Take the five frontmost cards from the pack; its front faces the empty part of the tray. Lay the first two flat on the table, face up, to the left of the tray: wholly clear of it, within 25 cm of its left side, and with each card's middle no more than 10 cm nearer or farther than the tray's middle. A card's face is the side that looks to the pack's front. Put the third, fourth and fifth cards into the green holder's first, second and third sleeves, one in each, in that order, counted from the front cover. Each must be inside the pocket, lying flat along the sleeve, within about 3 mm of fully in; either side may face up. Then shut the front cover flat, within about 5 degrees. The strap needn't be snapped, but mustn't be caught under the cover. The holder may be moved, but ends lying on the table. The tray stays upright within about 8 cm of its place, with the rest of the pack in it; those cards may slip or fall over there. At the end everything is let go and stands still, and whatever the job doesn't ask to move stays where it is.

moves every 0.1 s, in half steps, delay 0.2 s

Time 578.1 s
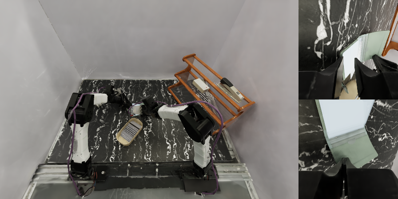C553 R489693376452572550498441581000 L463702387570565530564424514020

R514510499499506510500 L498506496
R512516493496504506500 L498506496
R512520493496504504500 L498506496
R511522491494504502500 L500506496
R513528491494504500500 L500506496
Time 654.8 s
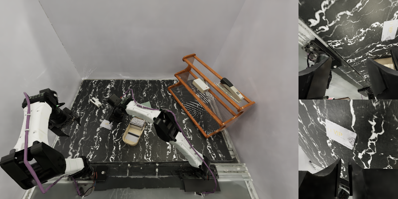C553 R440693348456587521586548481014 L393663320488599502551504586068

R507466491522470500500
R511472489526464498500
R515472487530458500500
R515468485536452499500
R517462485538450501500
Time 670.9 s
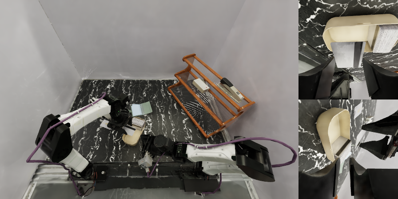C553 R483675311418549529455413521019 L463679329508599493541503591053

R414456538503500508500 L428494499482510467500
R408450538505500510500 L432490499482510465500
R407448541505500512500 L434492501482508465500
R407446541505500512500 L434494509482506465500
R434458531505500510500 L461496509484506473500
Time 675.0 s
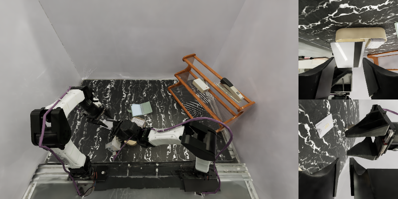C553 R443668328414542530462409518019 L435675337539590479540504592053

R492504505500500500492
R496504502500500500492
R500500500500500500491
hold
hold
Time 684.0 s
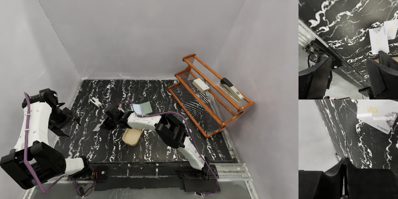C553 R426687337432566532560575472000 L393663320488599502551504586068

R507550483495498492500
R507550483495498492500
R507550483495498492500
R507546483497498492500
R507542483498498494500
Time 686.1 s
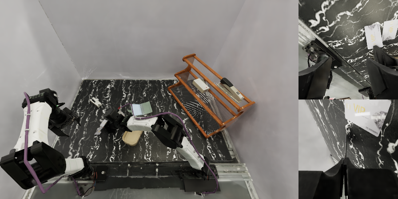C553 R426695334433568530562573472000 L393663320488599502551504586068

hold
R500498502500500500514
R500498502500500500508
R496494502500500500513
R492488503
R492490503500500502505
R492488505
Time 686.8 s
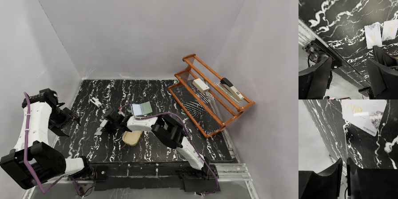C553 R427696334435570529563572471014 L393663320488599502551504586068

R498498502500500496500
R508512497497498490500
R516526493493498480500
R523536488490498475500
R525538486488498467500
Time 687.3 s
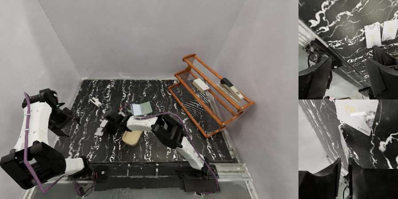C553 R428698333438573528566569469014 L393663320488599502551504586068

R525536486488498465500
R521524490490498471500
R512516493490498475500
R504508496492496476500
R494500500495496484500
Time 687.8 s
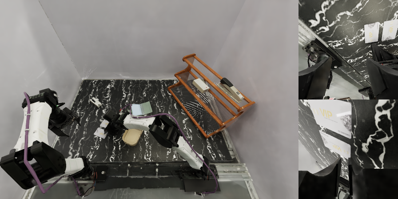C553 R432704332451584523577554464014 L393663320488599502551504586068

R496498498497496488500
R512500493497498492500
R516496495
R518496495
R522494494
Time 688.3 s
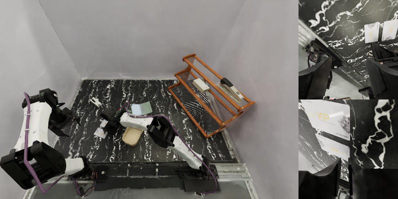C553 R432704333458589520580546463014 L393663320488599502551504586068

R514480497
R510480497
R508480495
R506480496
R506480496
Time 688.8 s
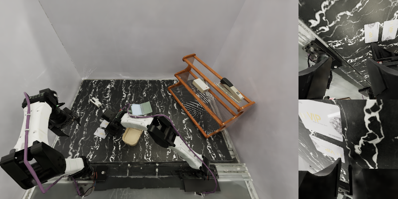C553 R433706332459589519581545463014 L393663320488599502551504586068

R506480496
R506480496
R502480498
R500480500
R496480502
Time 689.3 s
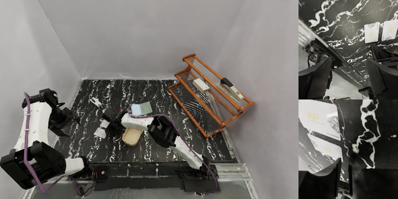C553 R435706331460590519582545463014 L393663320488599502551504586068

R494482502
R494488502
R496494500
R496498500
R496498500
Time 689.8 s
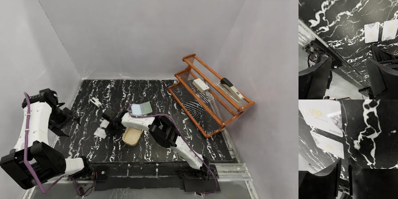C553 R435704331459589519582545464014 L393663320488599502551504586068

R496498500
R496498500
R496498500
R496498500
R496498502
R496498502
R496498500
R496498500
R494484500508492503500
R490472499516482505500
R488446501529472508500
R486422507539464511500
R497416510543462511500 L500500498
R509428507545462507500
R518462501542462493506
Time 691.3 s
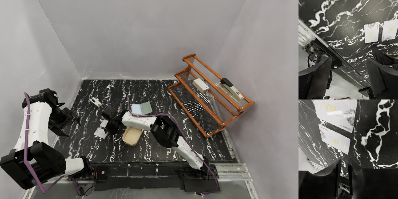C553 R434697333454586523583551478014 L393663320488599502551504586068

R522490498541460481506
R518506497540458475506
R518508495540456473500
R518500497540456473500
R518496501540456475500
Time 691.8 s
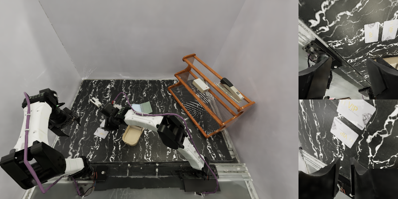C553 R436687334449581530586551508021 L393663320488599502551504586068

R522496502540456473500
R524494502540458473500
R524488504540458473505
R522484502540456475505
R522480504540456475505
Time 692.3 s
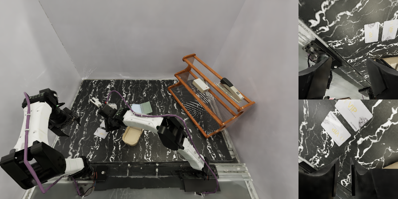C553 R439687335453581534585532541022 L393663320488599502551504586068

R524478504540456475500 L500500500
R526480504540456473500 L509500507500500498500
R528486504540456471500 L515502513502502496500
R532494502538458469500 L530504532503508490494
R536500501536458467500 L542506549505512484494
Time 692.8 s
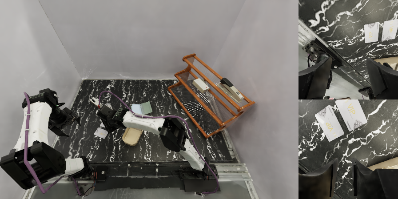C553 R440682336453580538574512567027 L393663320488599503552504586068

R538506501534460468505 L557508568504518478490
R536508501532464468505 L562506582506520474494
R532508502528468472500 L558500586510518475500
R530508500526470472500 L560498590512518475493
R530508500524470472500 L563498592514518475493
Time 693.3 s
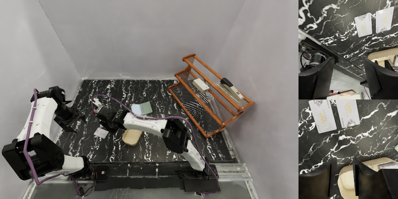C553 R443679336455579541558491581032 L401665327499600501560499580057

R528506500524472474500 L565498594514518475495
R530506500524472474500 L567500596514520473493
R532506500524470474500 L569500595514520473494
R528504500522472474500 L567500592514520473500
R526502502524470476505 L571500591516522473493
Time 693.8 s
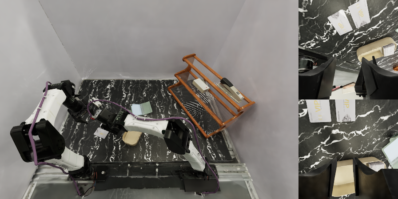C553 R446679336457579543542475587032 L411667340514599504569487572047

R524502502524470476505 L573498591518524473493
R526506500524472476500 L570498589518524475495
R520502503524470476500 L573498591520526473494
R518502505525470478500 L575498591520526473494
R516502505523472478500 L572498587520524473495
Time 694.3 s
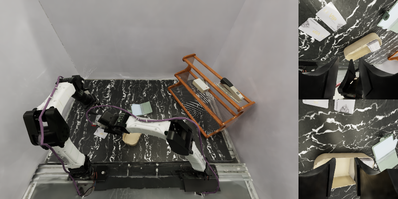C553 R450679336460580544522462590036 L422668354529596507573473562038

R518504505525472478500 L574498587520526473493
R516504505525470478500 L574498587522526472493
R516506505523470478500 L574498587522526472495
R519504507525468478505 L578504585524524472494
R523504510527468478505 L582508583526524472494
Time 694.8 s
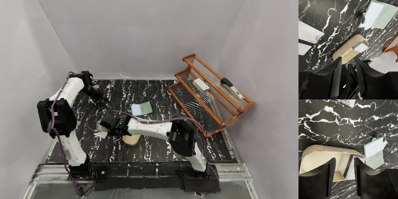C553 R453679336463581546502451587036 L432670368542590510576459551026

R521504509523472480500 L573506569524522474500
R523506512525470478500 L577510567526522474494
R525508516525470478500 L583514566528520474494
R527512516523474478500 L576512561526518476500
R531514516521476479500 L584522552524518476494
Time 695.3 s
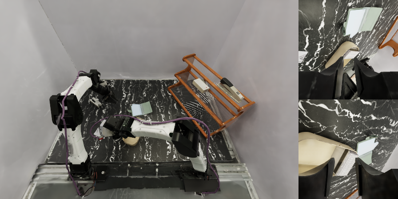C553 R457679336464580548480444580041 L442674378554583513575446539017

R529514518521476481500 L585528542522518476494
R533518516519478481500 L585532538522518476500
R533518514519480481505 L582538526517516479500
R529516516517482483505 L571540517511514481500
R527514516515486485500 L561534514507510483500
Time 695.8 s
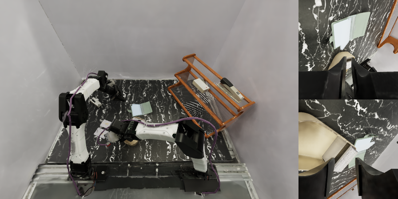C553 R462682335466581549460441570042 L454679385563576516572435525008

R525514516513488485500 L551526512505510484500
R521512517511490487500 L547520511505508486500
R519510515509494491500 L539516507503506486500
R519512513509496491500 L538514505503506488493
R521512513509496491500 L538516503501506488493
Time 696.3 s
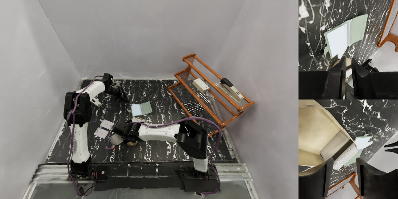C553 R465684336467581549449441563045 L460685386567572516570431519008

R523514512509496491500 L538518501501508488500
R525514512509496489500 L540522499499508488500
R523514512507496491500 L538522497499508490500
R517510513508498493500 L532516498499506490500
R515510511506500496500 L528512498499506490500
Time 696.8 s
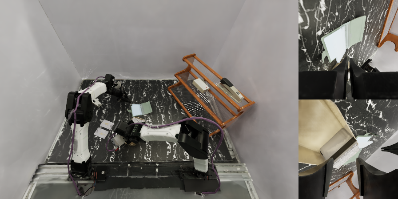C553 R467685336468581550444442559045 L463686387569571516569429517000

R511510509506502496500 L524508500499504492500
R511510509506502496500 L524508500499504492500
R513510509506502496500 L524508498499504492500
R513510509504502496500 L524508498499504492500
R511510507 L520508499497504492500
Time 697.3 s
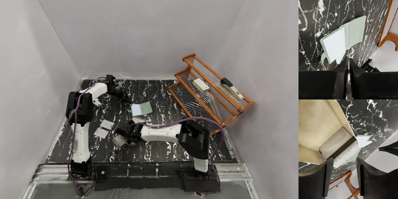C553 R467685336469580551443441558045 L464687387569570516568429516000

R508508505 L514506497498504494500
R504506504 L506502500
R502506500 L500496502
R500504500 L500492504
R500504500 L498492504
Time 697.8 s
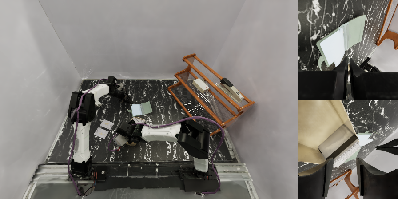C553 R469686337470580552443441557045 L467689386572568513566427516000

R500504500 L498492504
R500504500 L498494504
R500504500 L498494504
R500504498 L498494504
R500504498 L498494504
R500504498 L498494504
R500504498 L498494502
R500504498 L498496502
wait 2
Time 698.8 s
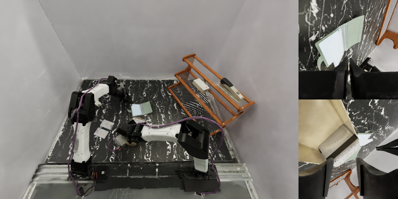C553 R469686337470580552443441557046 L467689387573567514566426515000

R488508499500500500507
R476512500500498500507
R464518504500498500514
R455514509502498502510
R457502511502500506507
R465500512502500506505
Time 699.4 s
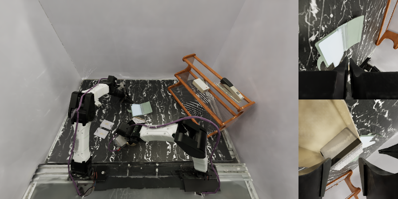C553 R468689338472581551441443558058 L467689387573567514566426515000

R473500514502500506505
R477504514502500506500
R479502512502500506500
R479502512502500506500
R481504513502500506500
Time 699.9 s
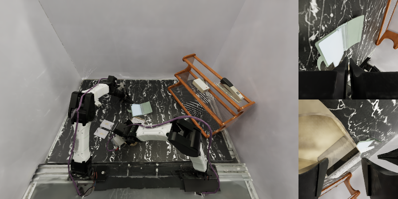C553 R464693339472581551441443558066 L467689387572568514566426515000

R483508513
R485508513
R485502511
R487500509
R488498507
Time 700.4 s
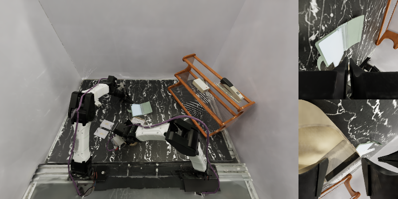C553 R464694340472581552442442557066 L467689387572568514566426515000

R490498507
R490498505
R490498507
R490498505
R492498505
